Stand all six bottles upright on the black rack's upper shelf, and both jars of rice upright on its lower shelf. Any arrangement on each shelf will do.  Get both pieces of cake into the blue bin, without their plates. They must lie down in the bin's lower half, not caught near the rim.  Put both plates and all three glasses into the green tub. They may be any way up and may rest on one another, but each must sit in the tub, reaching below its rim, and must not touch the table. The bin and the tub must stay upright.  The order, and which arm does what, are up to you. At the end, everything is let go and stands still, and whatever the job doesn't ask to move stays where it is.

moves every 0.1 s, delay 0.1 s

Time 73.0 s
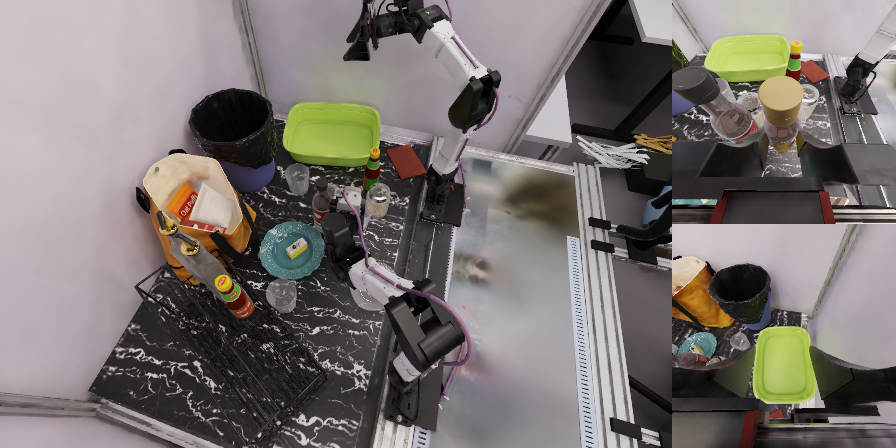C558 R505645490404527510511501599087 L509699386522518596598497478040

L481485466499486499490
L484495468497487498490
L484507464494487496490
L484516463492486494490
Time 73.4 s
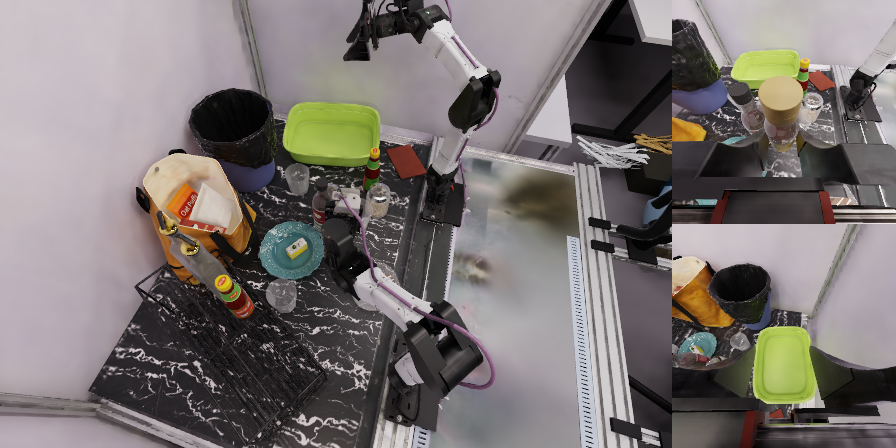C558 R505645490404527510511501599087 L504687378512512599599503488040

L481518457491484493490
L479513454492483493490
L479509455493483494490
L479512456493483493490
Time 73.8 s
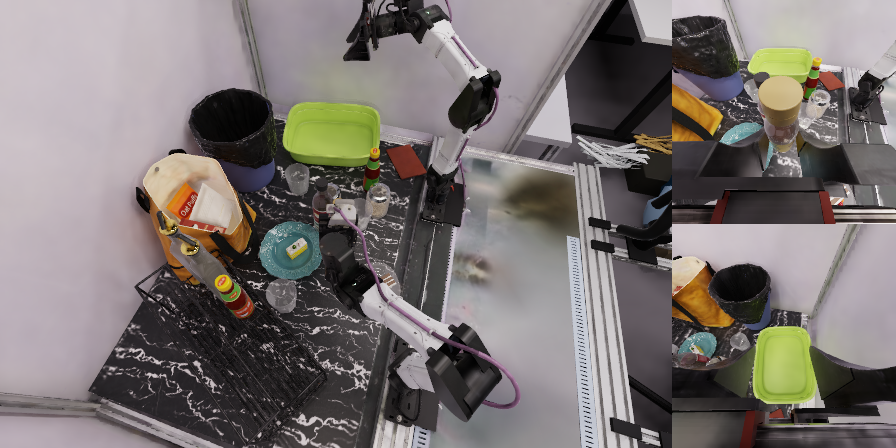C558 R505645490404527510511501599087 L497682366497512599600502503040

L479516456492482492490
L480518456492482492490
L480518456493482491490
L479517456493481492490
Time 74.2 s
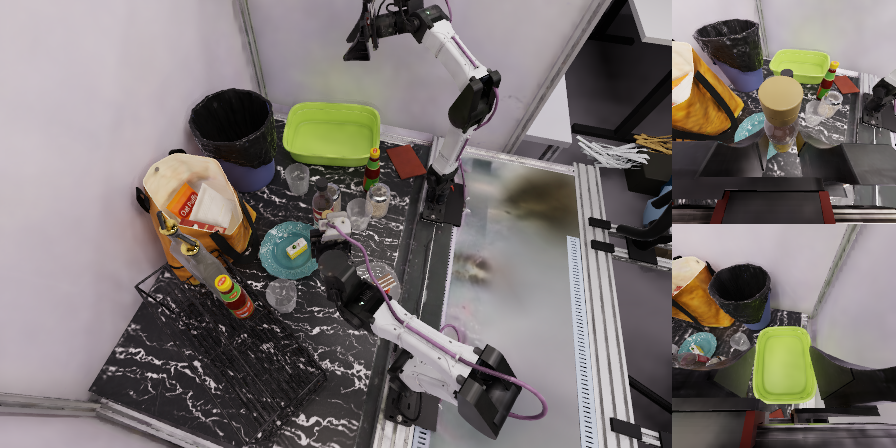C558 R505645490404527510511501599087 L490677354481512597598502519040

L478517457493481491490
L478518460493481491490
L477516460494481491490
L476512460495481492490
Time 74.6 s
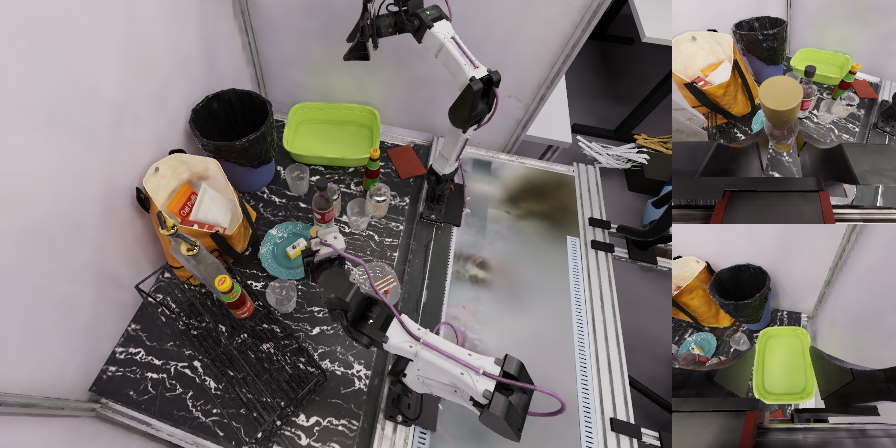C558 R505645490404527510511501599087 L484676341464514592593501536040

L476507462496482493490
L475502462497481495490
L474499462497481496490
L476500464497482496490
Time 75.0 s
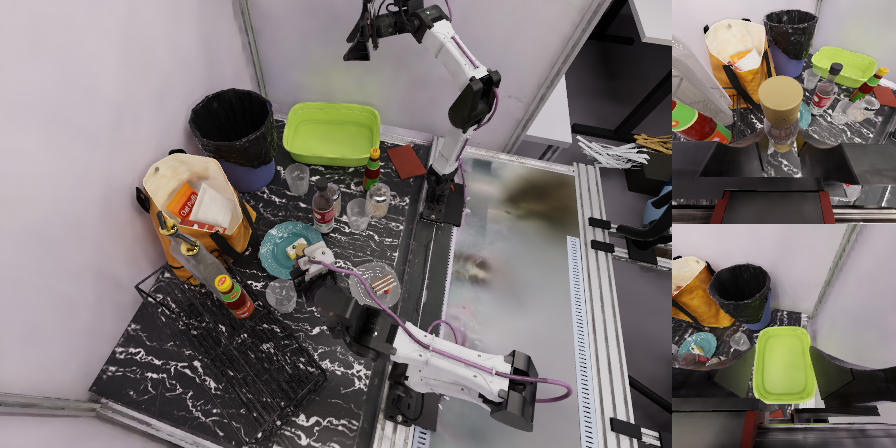C558 R505645490404527510511501599087 L476673330448515584585500552040

L474501463497481495490
L472502462498481495490
L472503464498482495490
L468507464498481495490
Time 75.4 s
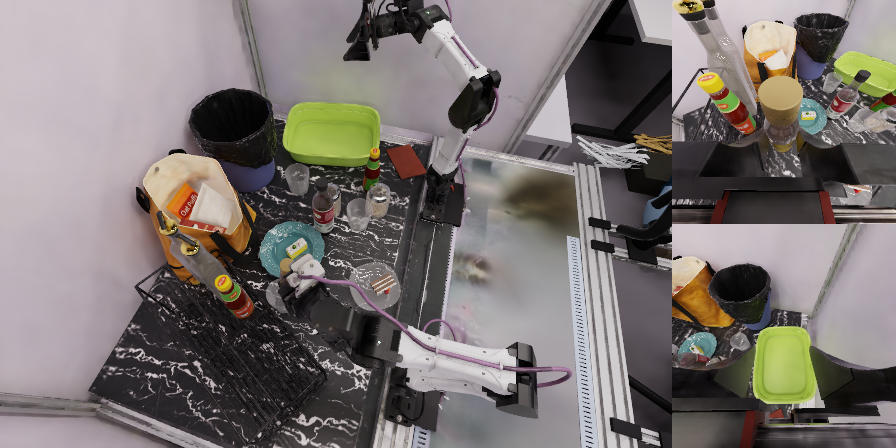C558 R505645490404527510511501599087 L469669319434515574574501567040

L465511465498481495490
L468514470498483495490
L467518472498483495490
L466518475498484497490
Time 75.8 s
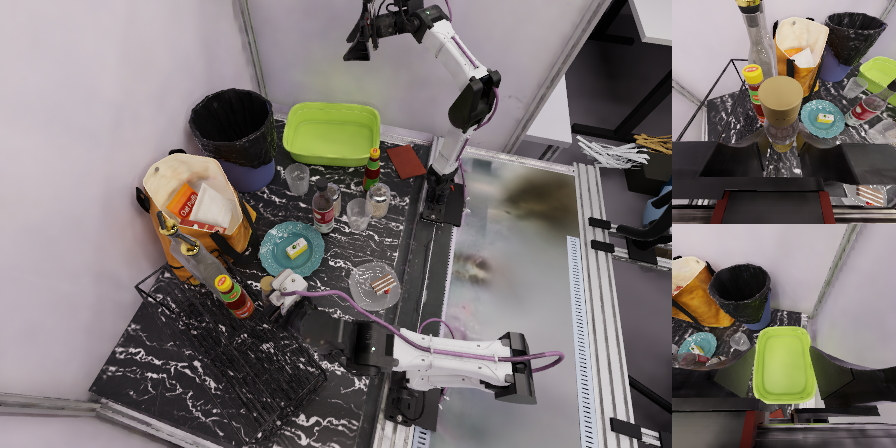C558 R505645490404527510511501599087 L461671310424518562563500578040

L464523480498484498490
L464530482499484498490
L471537488500486497490
L479543491501489496490
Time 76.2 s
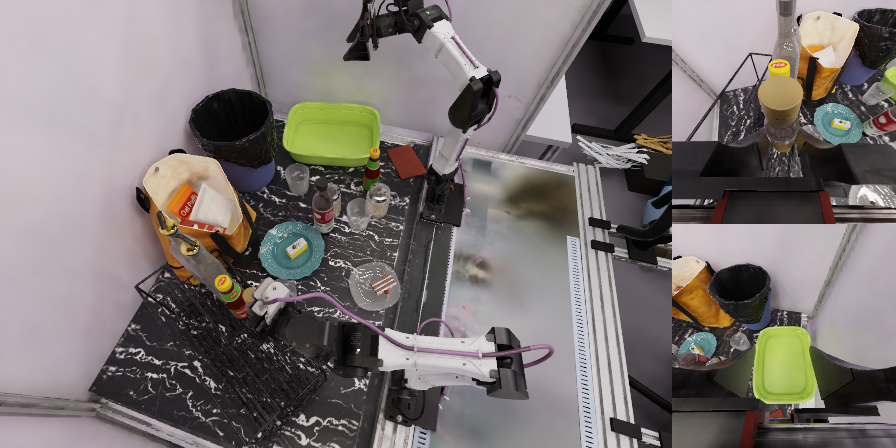C558 R505645490404527510511501599087 L452675306417518552553500585040

L487539494501492496490
L492535496501494497490
L494530498500496498490
L496531499500497498490
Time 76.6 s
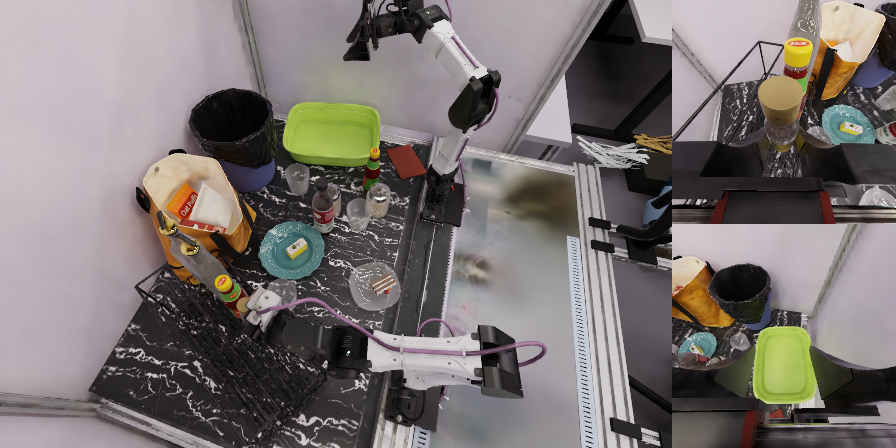C558 R505645490404527510511501599087 L449682304414518548549498587040

L497532499499498497490
L498530500499498497490
L498529500499498497490
L498528500499498497490
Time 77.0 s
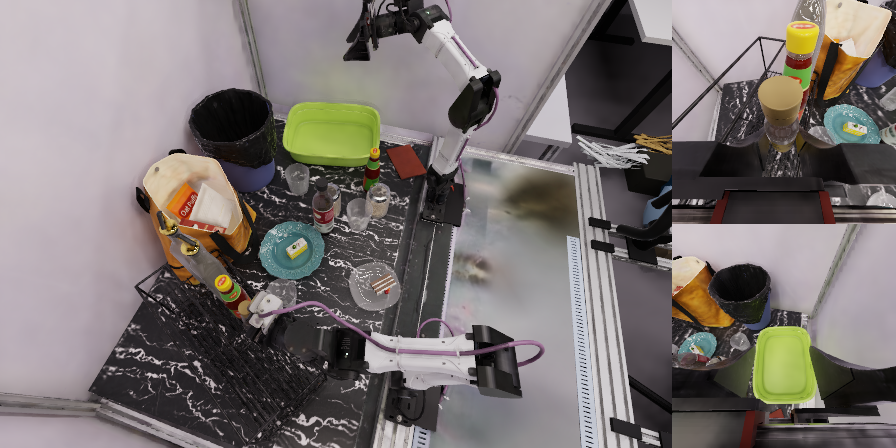C558 R505645490404527510511501599087 L449685304414517548548499588040

L498529499499498496490
L499530499499498495490
L499527499499498495490
L499525499499498496490
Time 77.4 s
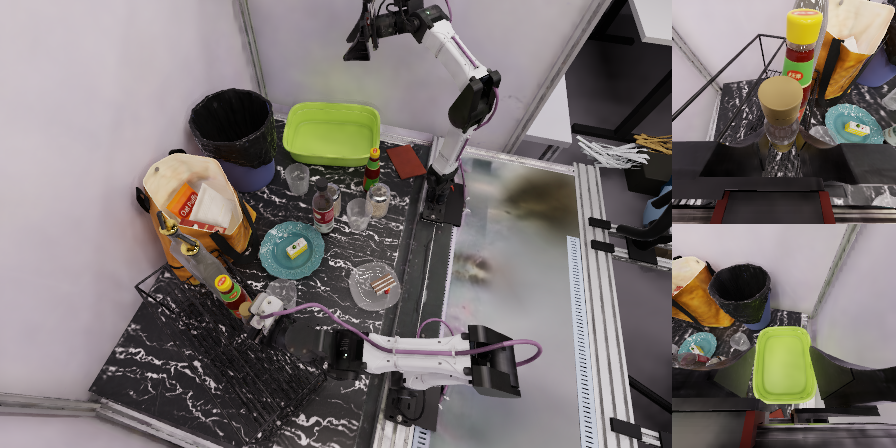C558 R505645490404527510511501599087 L449688304414517548548499588040

L499523499499498496490
L500523499499498496490
L500523499499498495490
L500523499499498495490
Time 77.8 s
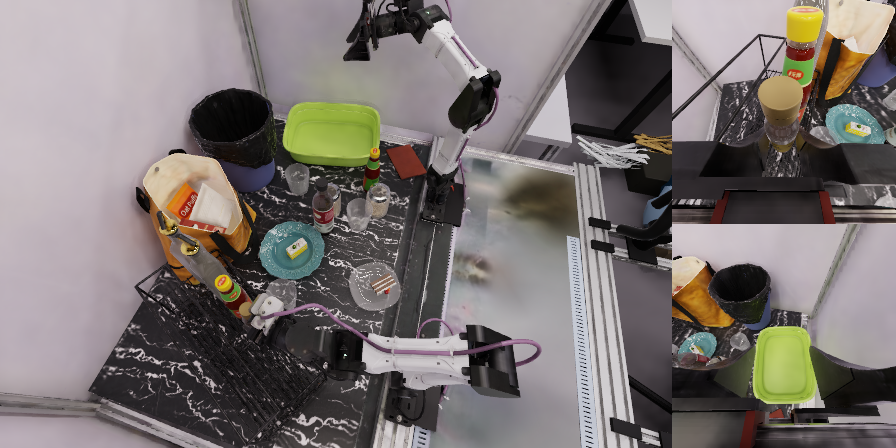C558 R505645490404527510511501599087 L449689304414517547548499588040

L500521499499498495490
L500513500499499497490
L500504500
L501503500
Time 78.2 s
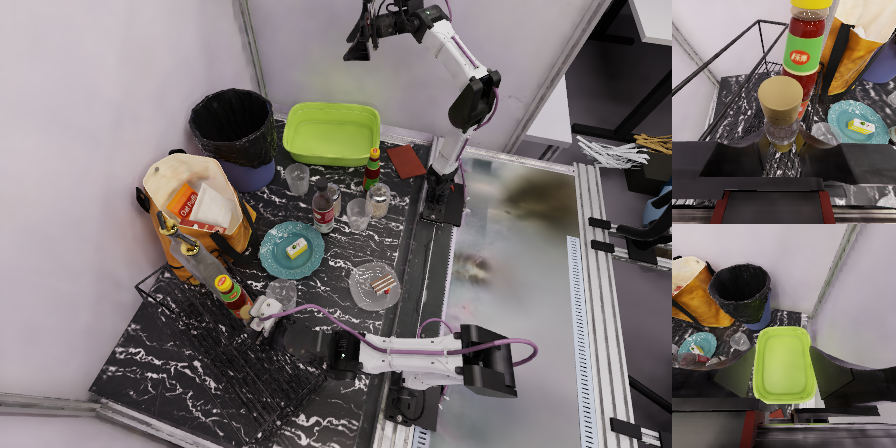C558 R505645490404527510511501599087 L449693304414520546547498588040

L501503500
L501503500
L501503500
L501503500
L501503500
L501503500
L501503500
L501503500
L501503500500500499519
L501503500500500499519
L501502500500500499519
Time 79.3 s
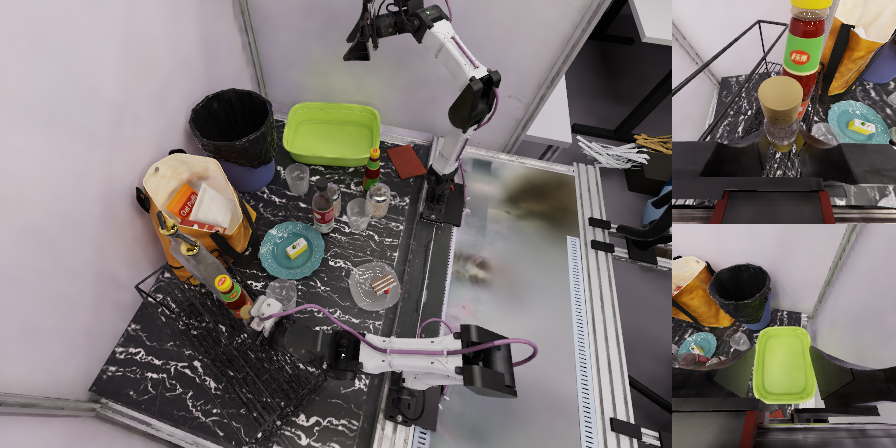C558 R505645490404527510511501599087 L449693304414520546547498588056

hold
hold
hold
hold
L507499496
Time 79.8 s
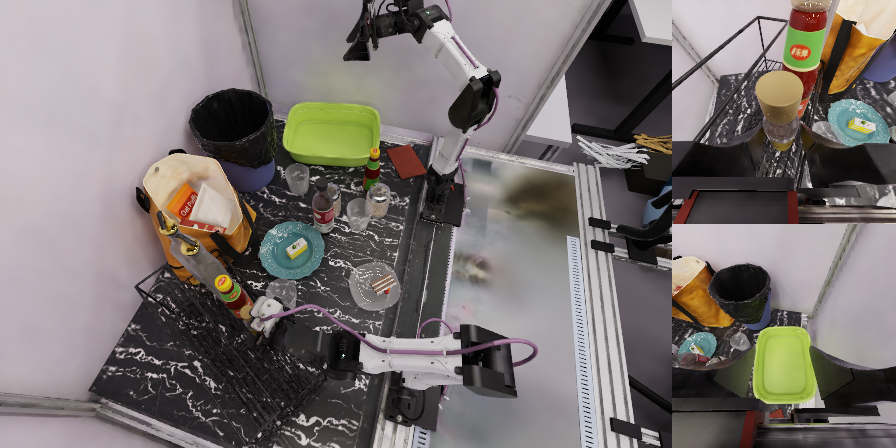C558 R505645490404527510511501599087 L449694304414521546547498588058

L514498492
L525497487500500499500
L533496483
L536493489500502498500
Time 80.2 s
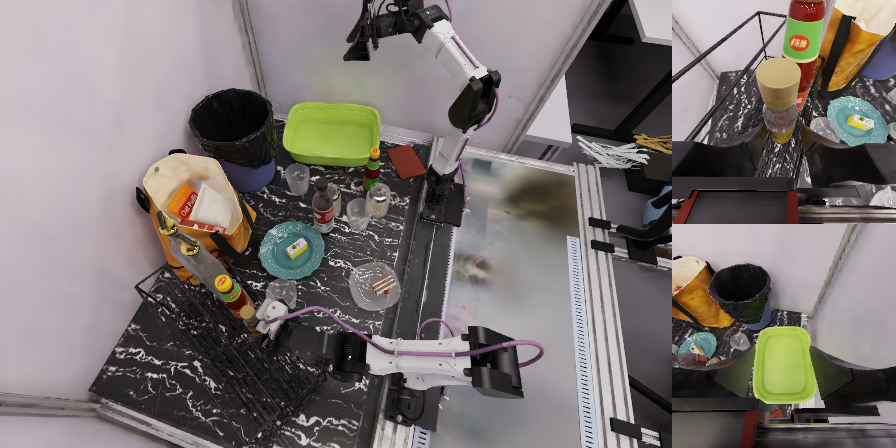C558 R505645490404527510511501599087 L454693301413521544545498589058

L537495498499504496500
L538495513499508495500
L539496522498509496500
L529496520498508498500
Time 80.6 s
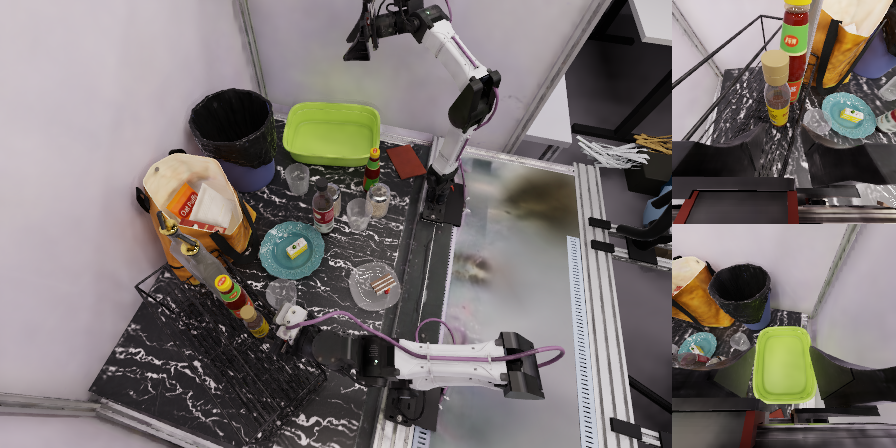C558 R505645490404527510511501599087 L465690302415522547548497588058

L524497525499509499500
L519499527499508500500
L515499525499506500500
L514502531499508500500
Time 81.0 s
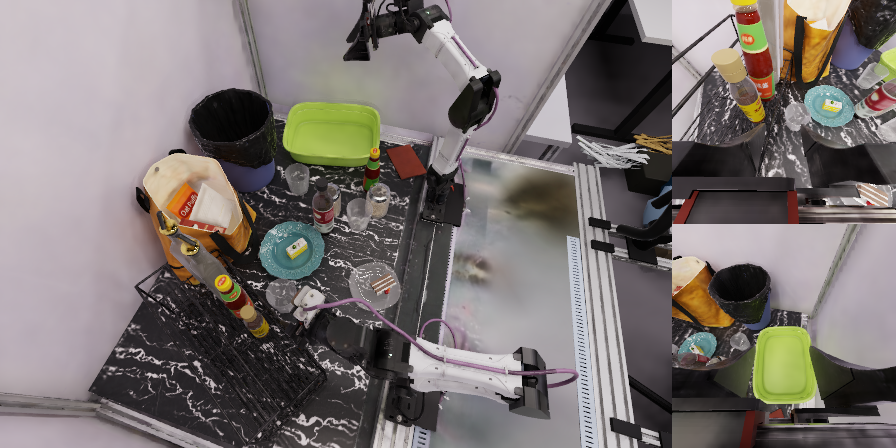C558 R505645490404527510511501599087 L473689312422523558559497581058

L510504531500507500500
L509507537501508500500
L505505527502505501500
L501507527502504501500
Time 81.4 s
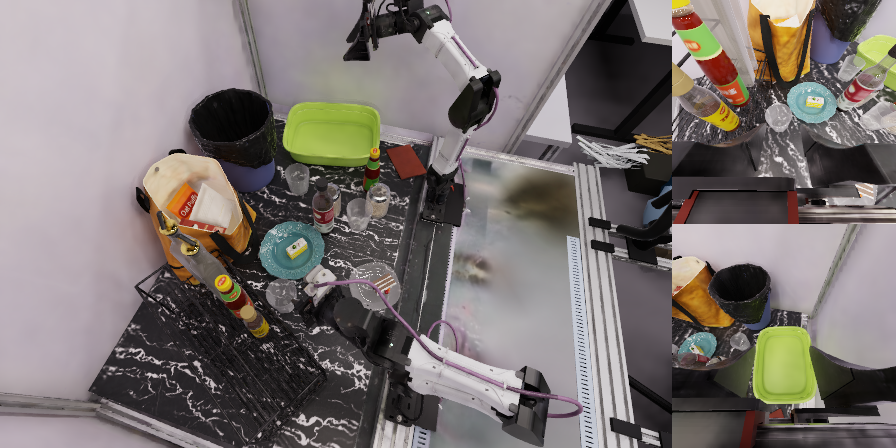C558 R505645490404527510511501599087 L478691324430524567569498573058

L499505529503504501500
L500505538503506502500
L500500531504505502500
L499501530504504503500
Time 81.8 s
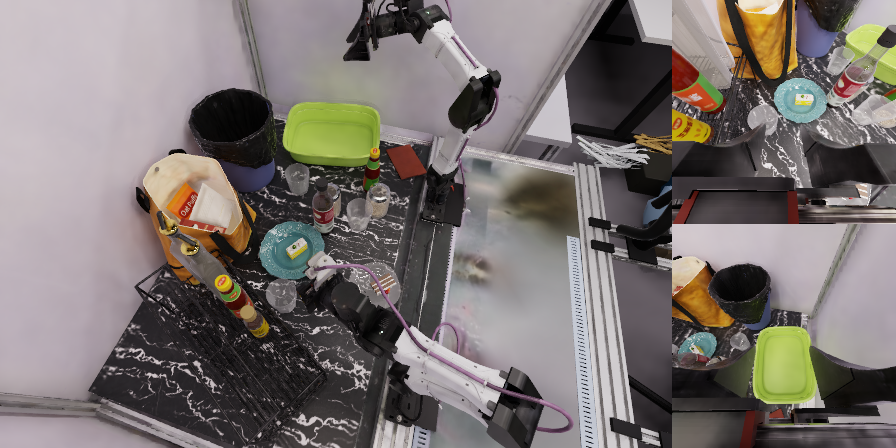C558 R505645490404527510511501599087 L479697334436528572574497567058

L500500532505504503500
L502501540505506504500
L502501532504505503500
L501499531505504503500
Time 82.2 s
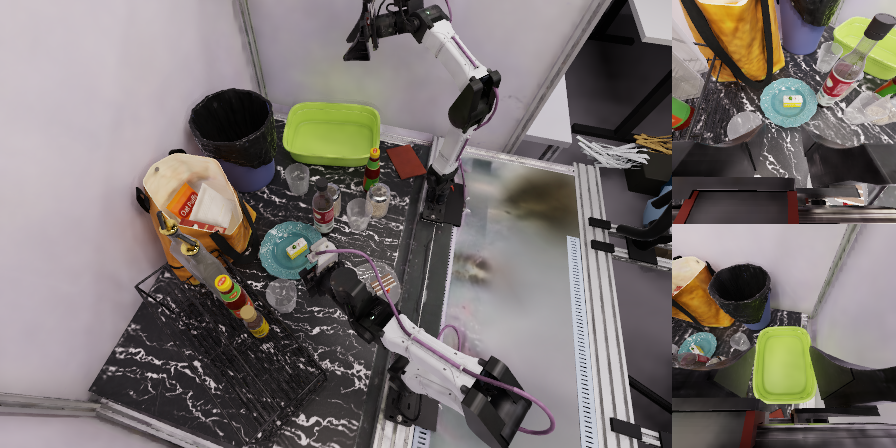C558 R505645490404527510511501599087 L482701345442529576579497561058

L502497533506504504500
L506499542506506504500
L504497533505505504500
L503491533507504504500
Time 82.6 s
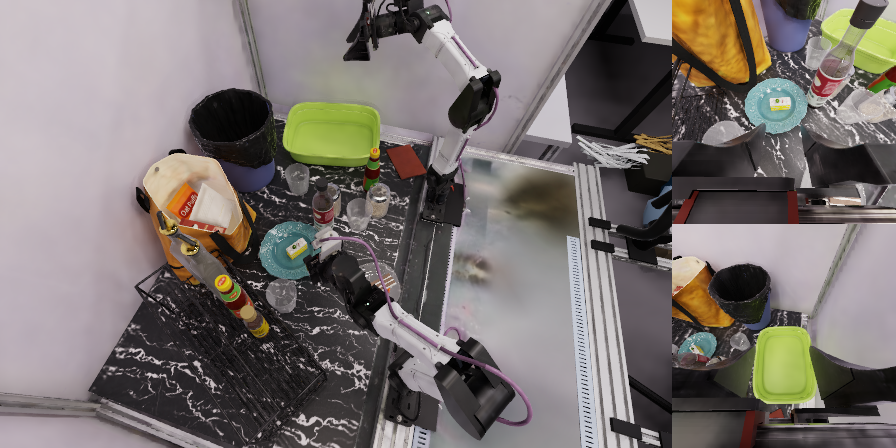C558 R505645490404527510511501599087 L485707355448530580584497555058

L504485536508504505500
L508486545508506506500
L505484537508505505500
L503480534509504506500
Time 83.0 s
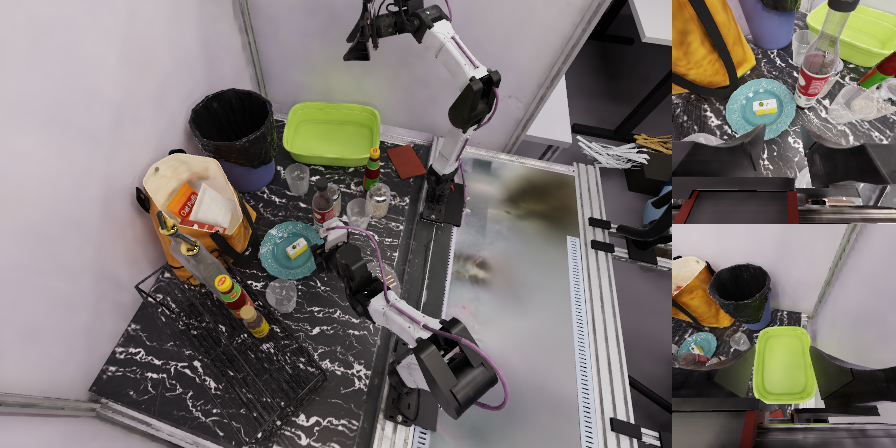C558 R505645490404527510511501599087 L490711364454531584587498548058

L501476531510503506500
L504476534510503505500
L504479532509503505500
L500479523508501504500
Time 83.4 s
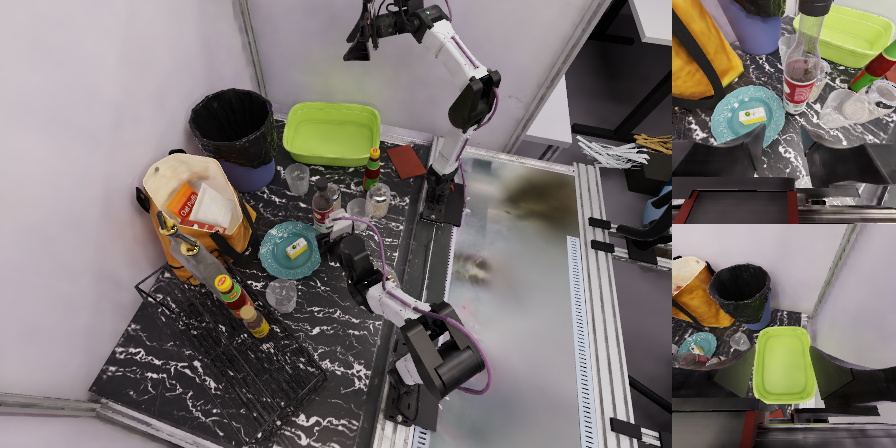C558 R505645490404527510511501599087 L493711372458528586590499544058

L498479520508501504500
L498478518508500503500
L499479519508501503500
L500481518507501503500
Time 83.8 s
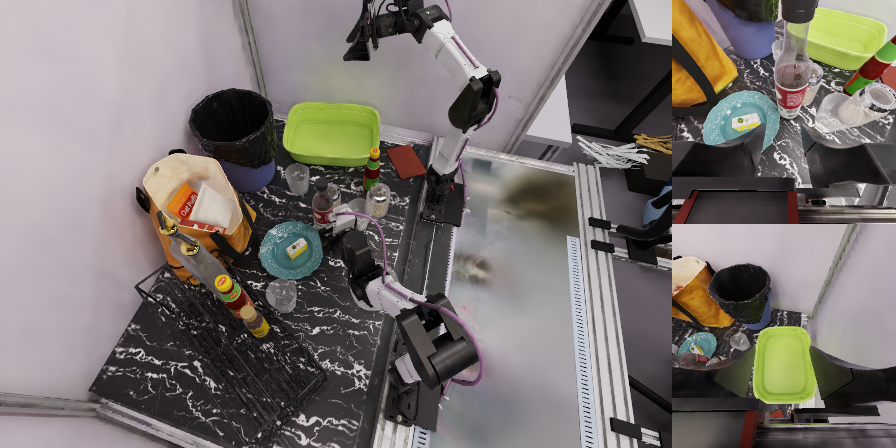C558 R505645490404527510511501599087 L494711376460526588591499542058

L499481517507501502500
L499481516507500502500
L499481516507500502500
L498481514507500502500
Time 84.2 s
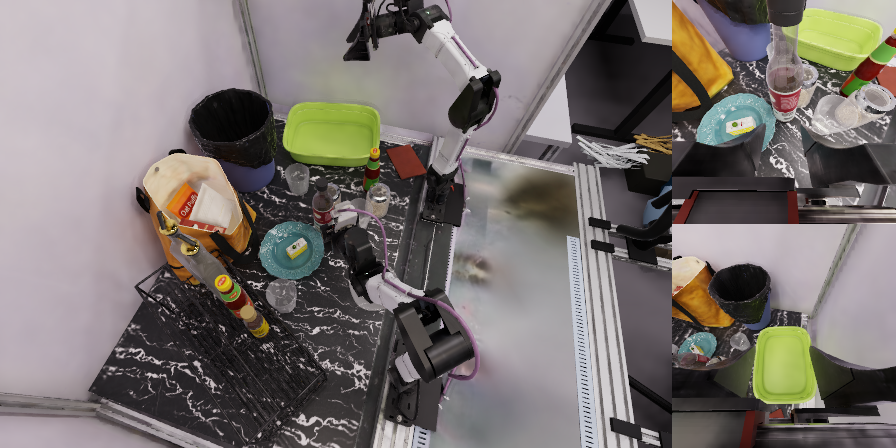C558 R505645490404527510511501599087 L495711378461526588591499541058

L496481512506500502500
L495481509506499502500
L495480509506499502500
L495482508506499502500
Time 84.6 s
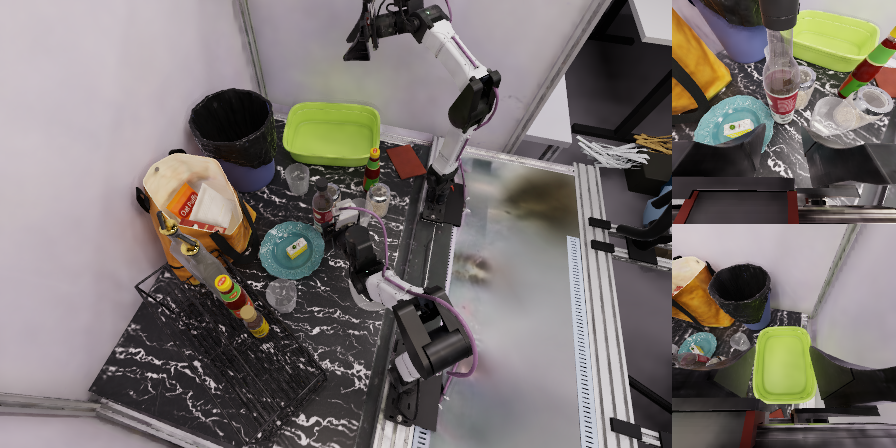C558 R505645490404527510511501599087 L495711379461525589591499541058

L495482508506499502500
L496484507505499502500
L498489504504500501500
L499495502
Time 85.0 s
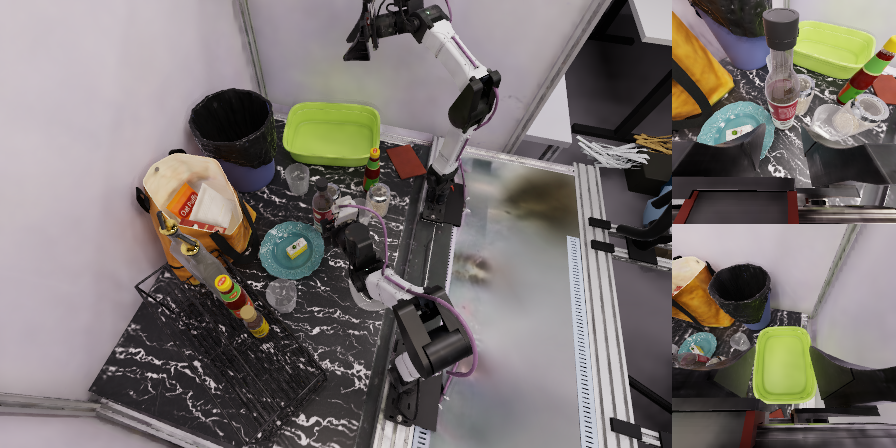C558 R505645490404527510511501599087 L494707381460520589591499541058

hold
hold
L500502499
L500502499
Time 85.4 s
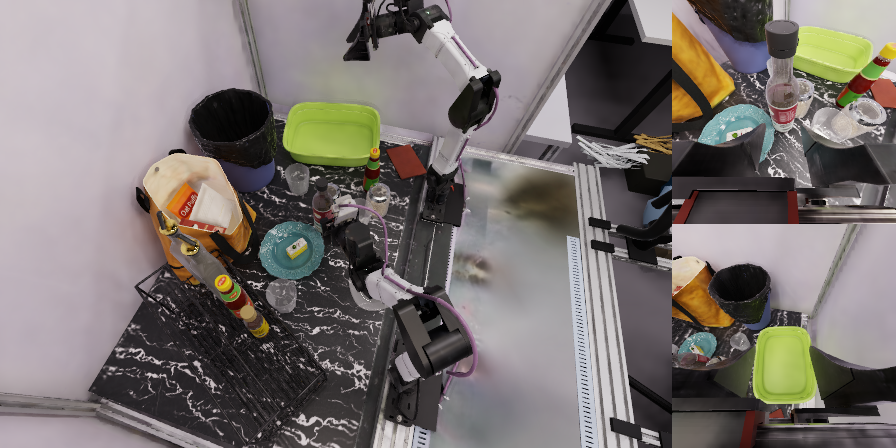C558 R505645490404527510511501599087 L494706381460519590591499541058

L500502499
L500502499
L500502499
L500502499
L500502499
L501502500
L497503507499500500528
L493503513499500500528
L486503524500500500520
L484499530
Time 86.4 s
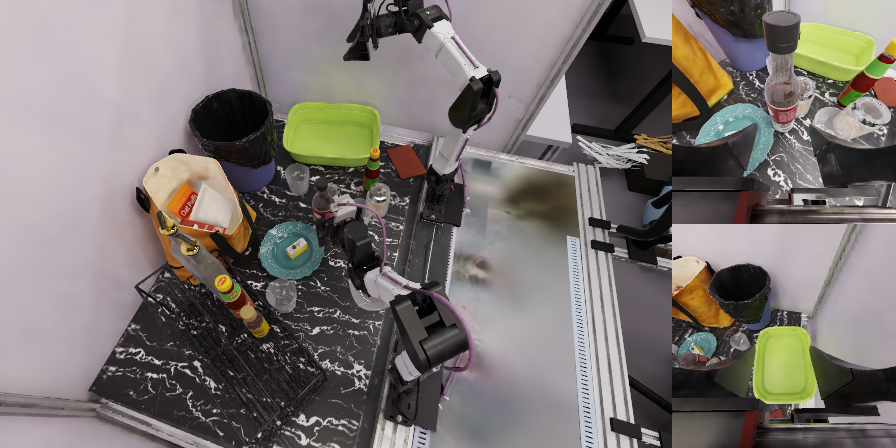C558 R505645490404527510511501599087 L493709384460521589591499541086

L485496527
L487496523
L489495519
L490495518
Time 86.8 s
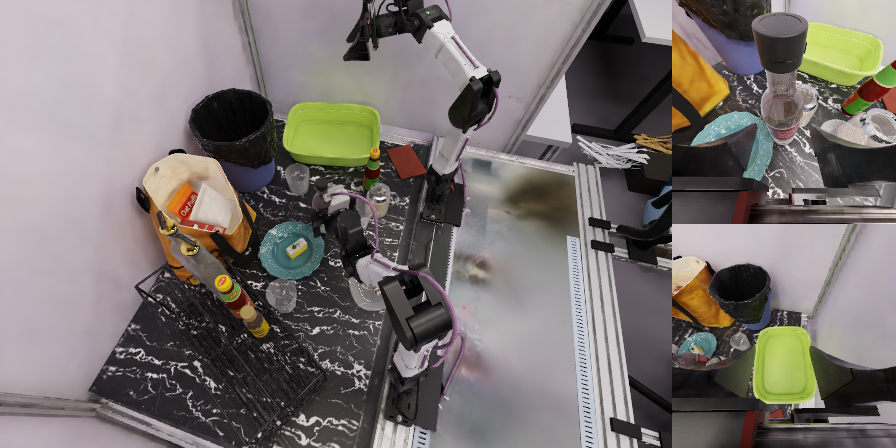C558 R505645490404527510511501599087 L489710392460521589591499541086

L491496515
L493496512
L494495510
L494495510
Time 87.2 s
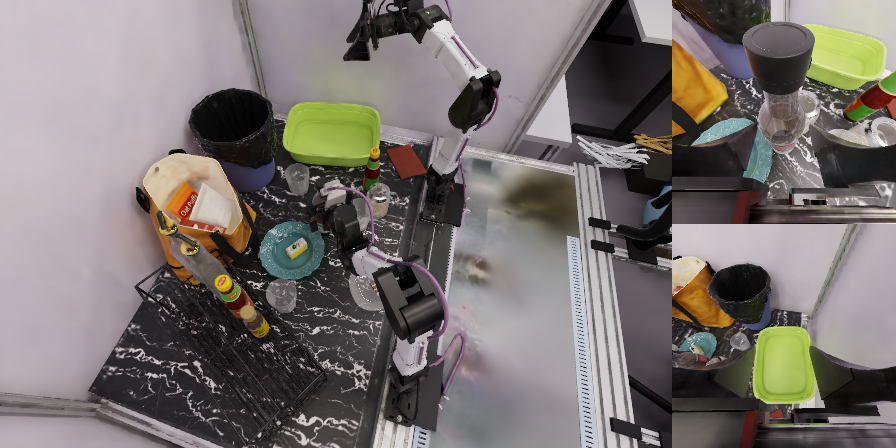C558 R505645490404527510511501599087 L488710396460521589591499541086

L494496510
L494496510
L495497507
L496496504
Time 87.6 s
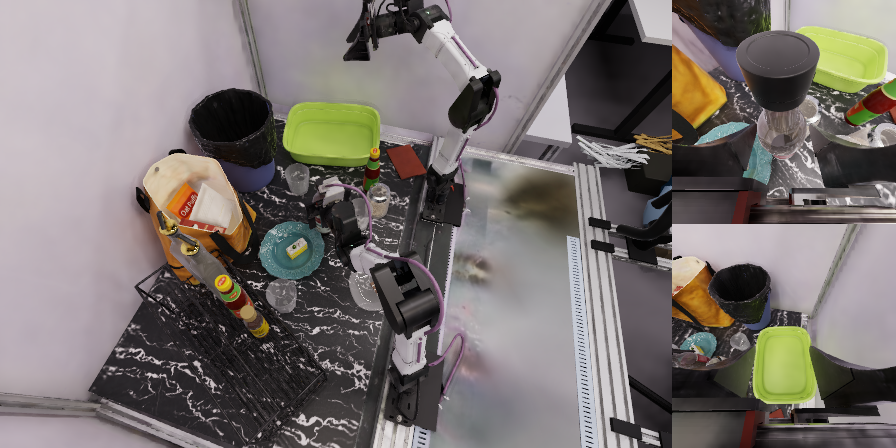C558 R505645490404527510511501599087 L486711399460521589591499541086

L497496502
L497495502
L497495502
L497495502
L498497501
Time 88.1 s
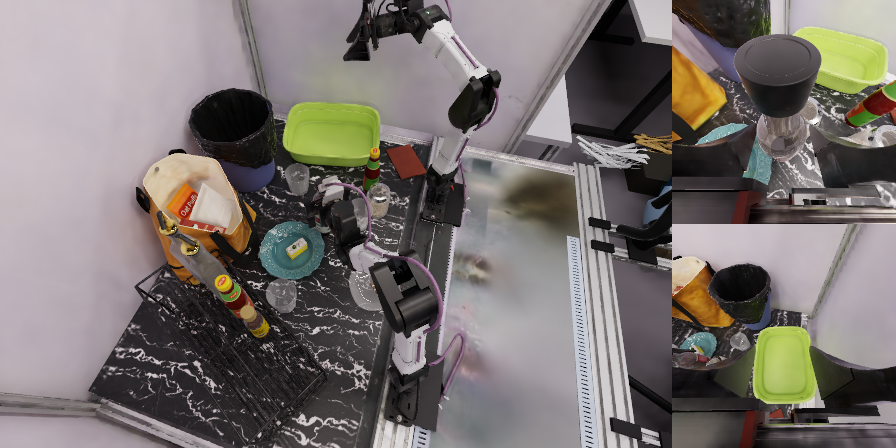C558 R505645490404527510511501599087 L486710399460520590591499541086

hold
hold
hold
hold
L500501500499500500460
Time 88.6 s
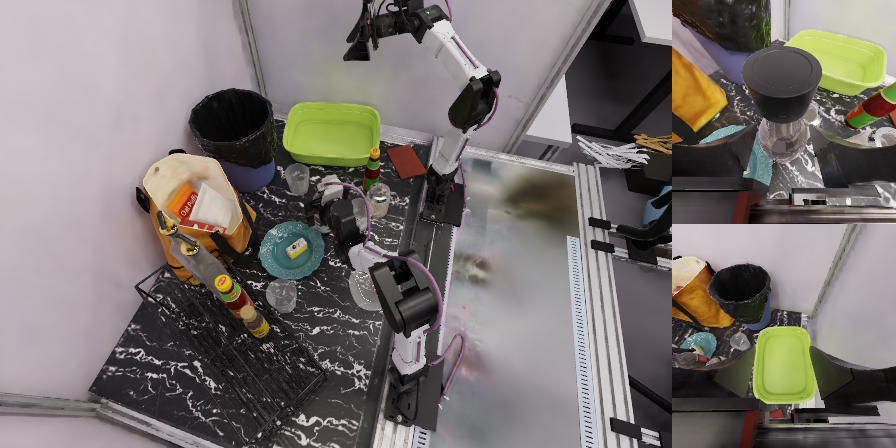C558 R505645490404527510511501599087 L486709399460519590591498541086

L500501500499500500460
L500501500499500500460
L500501500499499500460
L500501500499499500460
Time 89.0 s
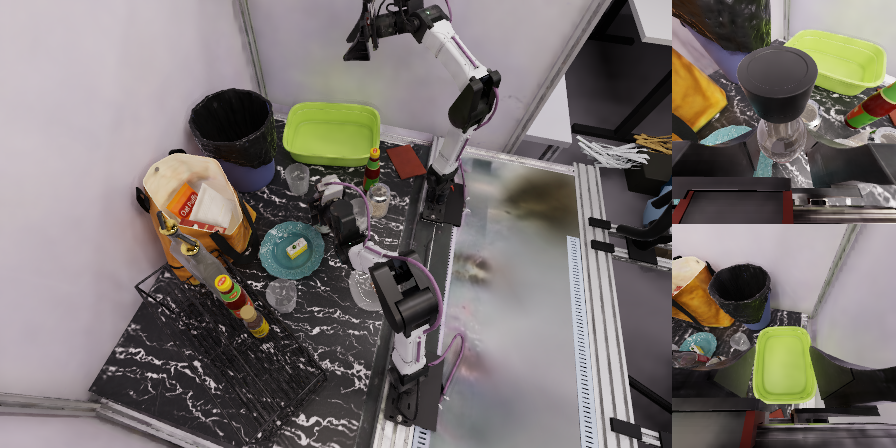C558 R505645490404527510511501599087 L486709400460519590591498541061

L500501499499499500460
L500495499
L500489499
L500484498
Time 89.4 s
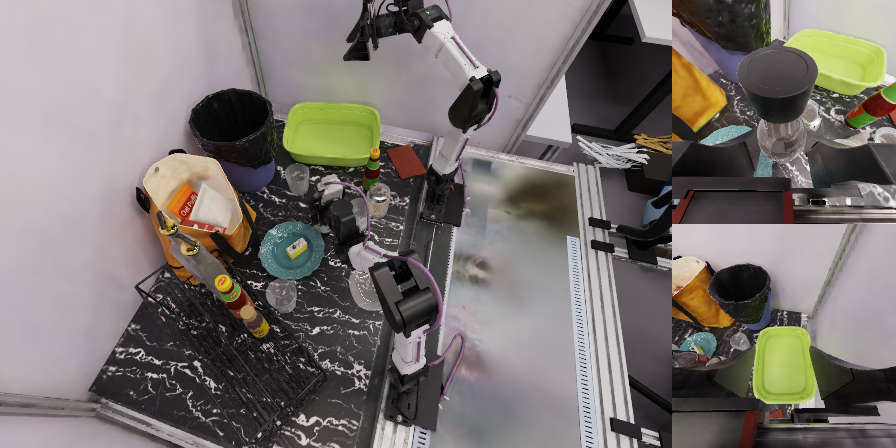C558 R505645490404527510511501599087 L486709400460520590591498541061

L501479498
L501471496
L501464495
L501454495503500502490
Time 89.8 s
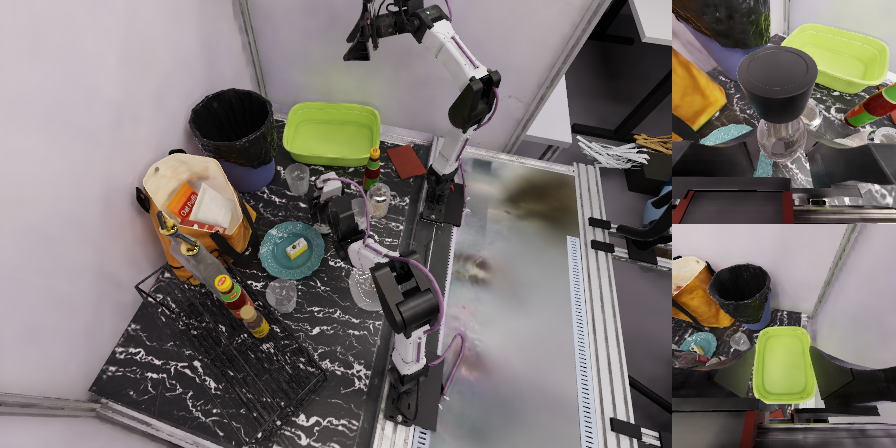C558 R505645490404527510511501599087 L486709400461525589591498541061

L500446496505500502490
L500442496505500503490
L499441495505500503490
L500441494504500502490
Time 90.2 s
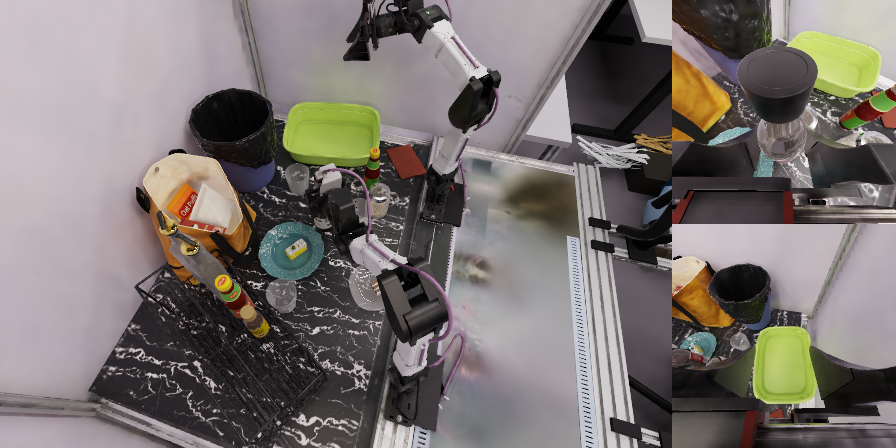C558 R505645490404527510511501599087 L486698400461524589591498541061

L500441493504500502490
L500446489504499501490
L500451485503498501490
L501464486503498501490
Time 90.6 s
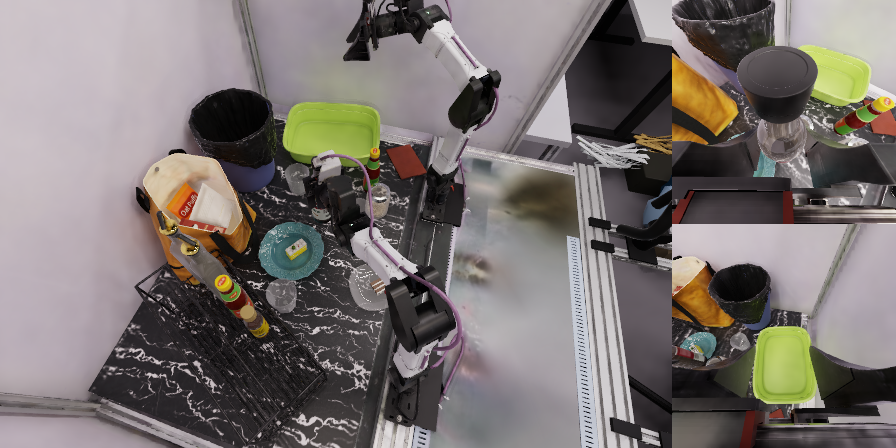C558 R505645490404527510511501599087 L485686399460523589591498542061

L501473490503498501490
L501479493504499501490
L500481495504499502490
L500479496505499502490
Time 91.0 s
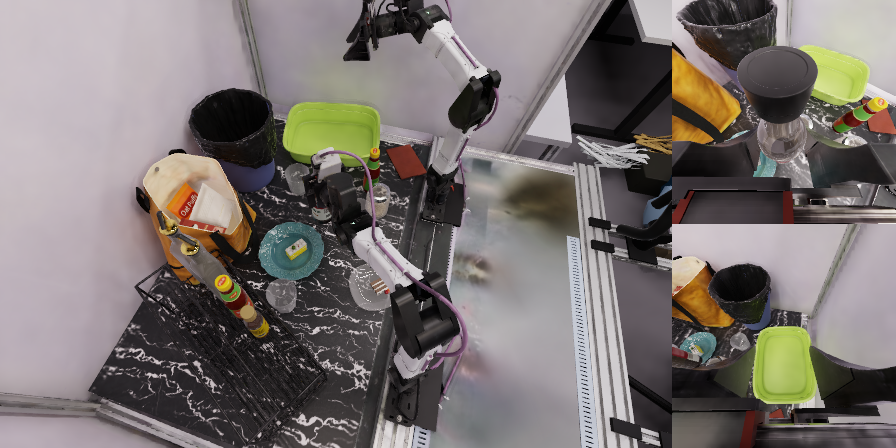C558 R505645490404527510511501599087 L485685397460525588591498542061

L500478496505499502490
L500478496505499502490
L500481497505499502490
L499488498503499501490
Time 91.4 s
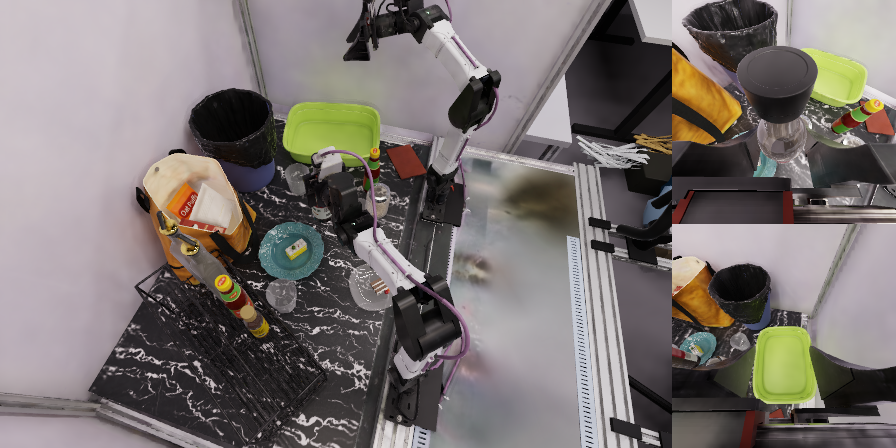C558 R505645490404527510511501599087 L486681396459522589591498542061

L499495500
L498500501
L498501501
L498502501
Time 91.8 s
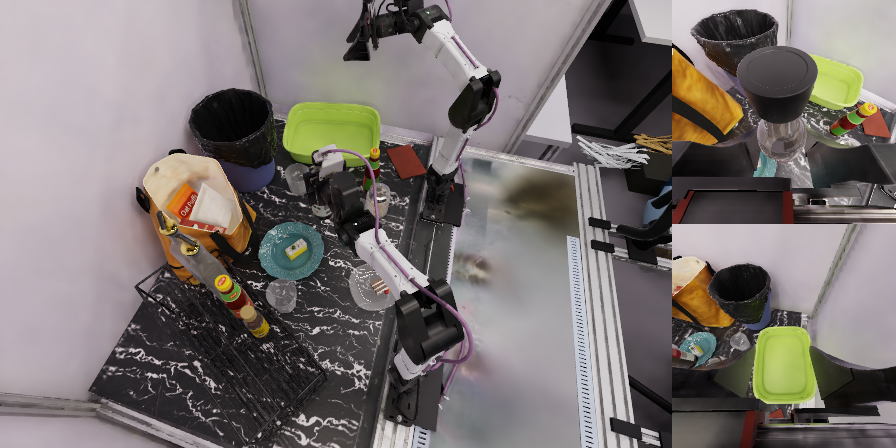C558 R505645490404527510511501599087 L485679396459520589591498542061

L498502501
L499502501
L499502501
L499503502
L500503502
L500503502
L500503501
L500503501
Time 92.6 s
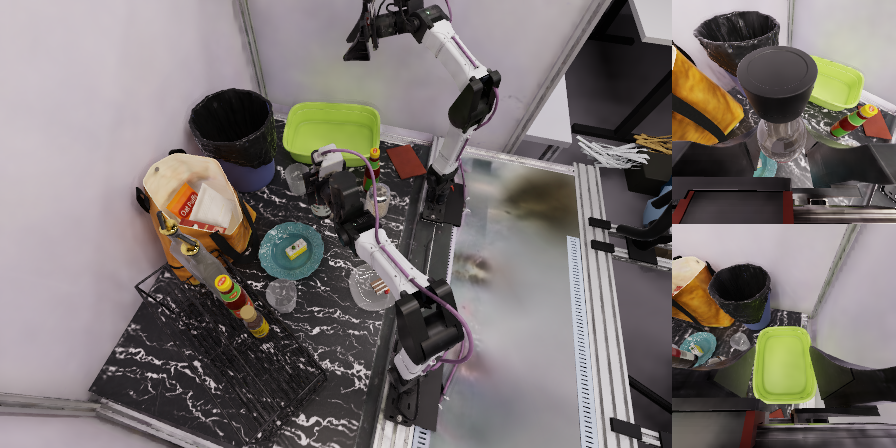C558 R505645490404527510511501599087 L485678396458520589590498543061

L500504501
L498499491499499500490
L496494481499497500490
L494489468499496500490
L494485455499494499490
L498485452499495499490
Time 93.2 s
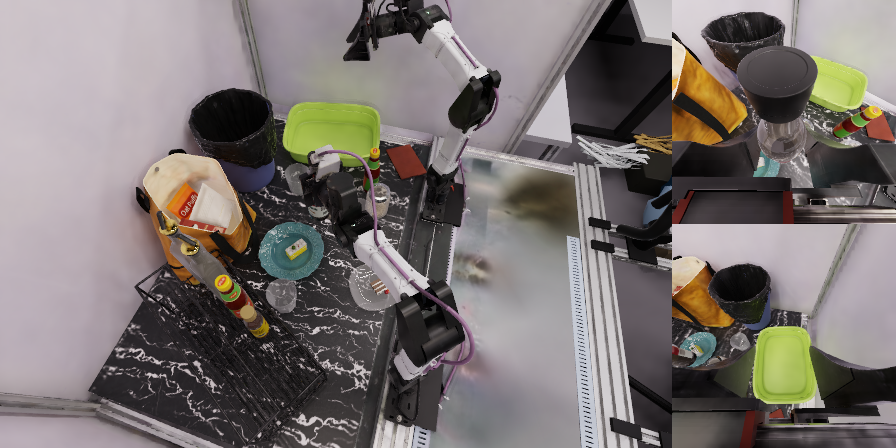C558 R505645490404527510511501599087 L482675391455518587589498546061

L500489450497495499490
L501497451495495498490
L501505449493495496490
L503512460493497496490
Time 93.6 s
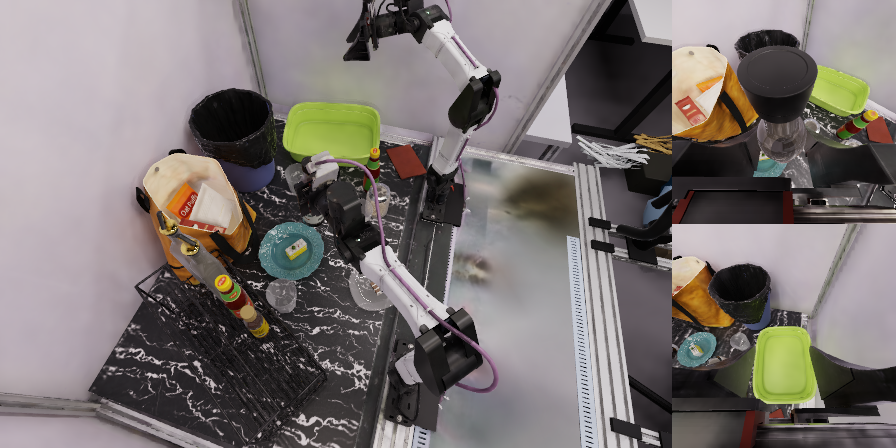C558 R505645490404527510511501599087 L479666376448515584585498553061

L504511460493497496490
L505511460494498496490
L504511453493497496490
L505511462494498497490
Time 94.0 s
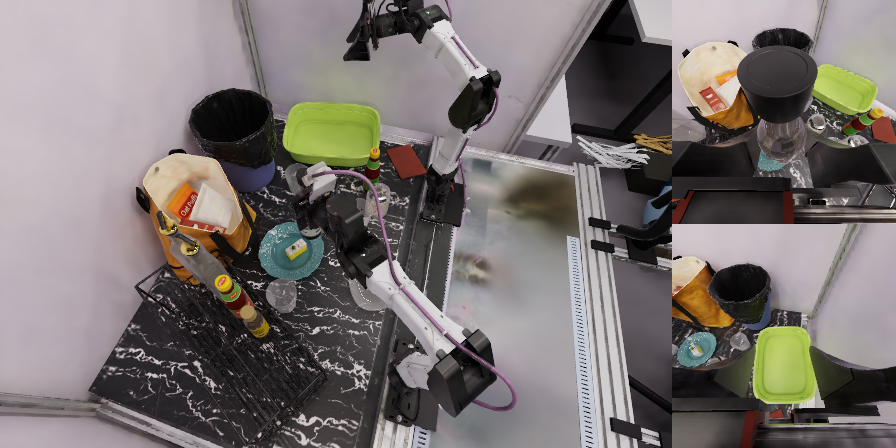C558 R505645490404527510511501599087 L477664366443516580581498558061

L507508463494499497490
L508510463494499496490
L505513456493497495490
L507514465493498496490
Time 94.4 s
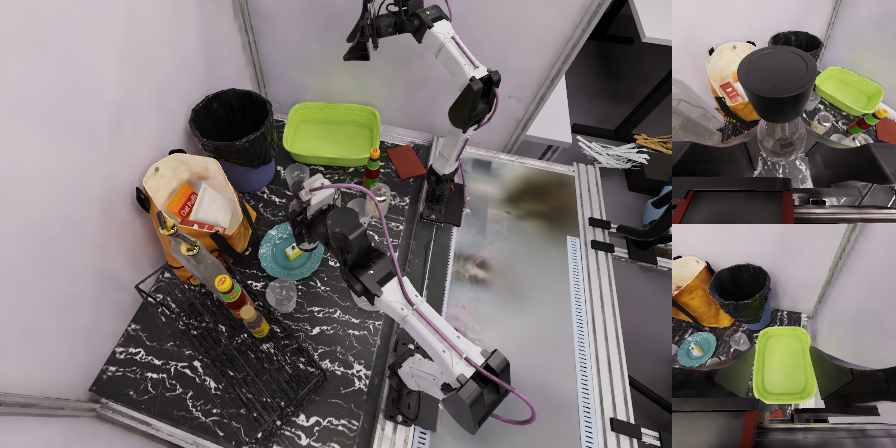C558 R505645490404527510511501599087 L476659354437516576577497564061

L509513465493499496490
L509515465493499496490
L505515457492497495490
L507514466493498496490
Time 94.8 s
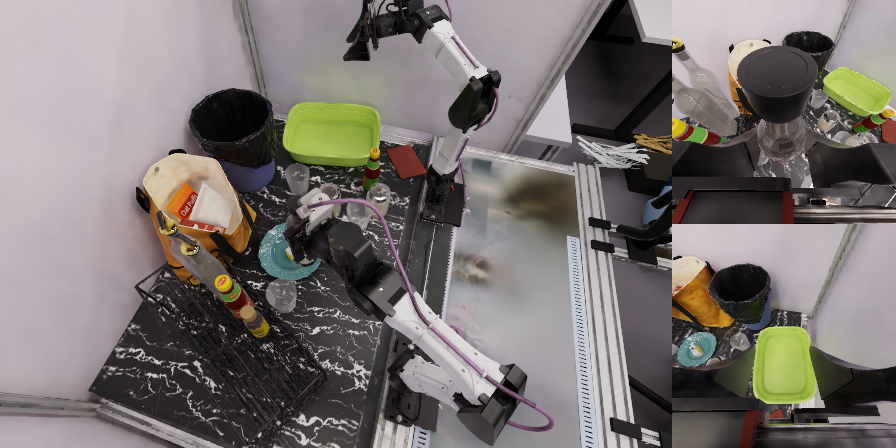C558 R505645490404527510511501599087 L475656343432516572572497569061

L508512468493499496490
L508511467493498496490
L505508459494496496490
L507505468495497498490
